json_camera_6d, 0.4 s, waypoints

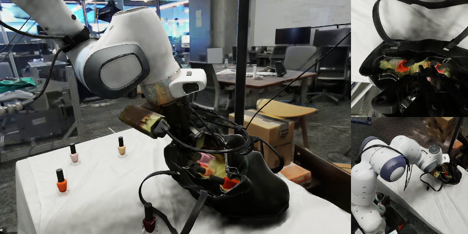R 41 91 591, 35 82 46, -57 -20 80, 17. Camera 421, -4 -95 -31
{"arm": {"position": [0.041, 0.091, 0.591], "rotation": [-0.745, 0.538, -0.394, -0.569, -0.205, 0.797], "gripper": 0.017}}

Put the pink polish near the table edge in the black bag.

{"arm": {"position": [0.065, 0.122, 0.619], "rotation": [-0.754, 0.526, -0.392, -0.570, -0.229, 0.789], "gripper": 0.000}}
